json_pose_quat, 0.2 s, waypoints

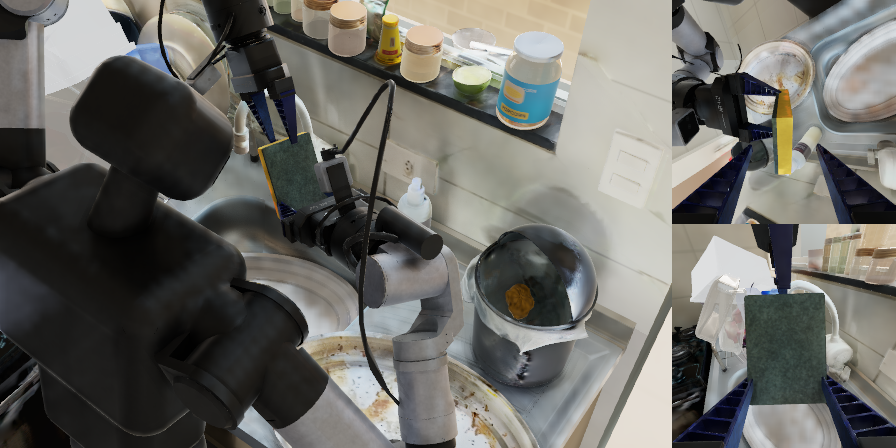R 301 -51 432, 33 92 -20, 94 -34 -4, 72. L 320 1 505, -21 -49 -85, 26 80 -53, 75. Camera -408 -661 1285, 57 43 -70, 61 -79 0
{"right": {"position": [0.301, -0.051, 0.432], "rotation": [0.374, -0.641, -0.434, -0.511], "gripper": 0.072}, "left": {"position": [0.320, 0.001, 0.505], "rotation": [0.066, -0.158, -0.948, 0.270], "gripper": 0.075}}

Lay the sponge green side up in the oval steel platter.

{"right": {"gripper": 0.062}, "left": {"position": [0.324, 0.008, 0.521], "rotation": [0.064, -0.160, -0.946, 0.273], "gripper": 0.079}}
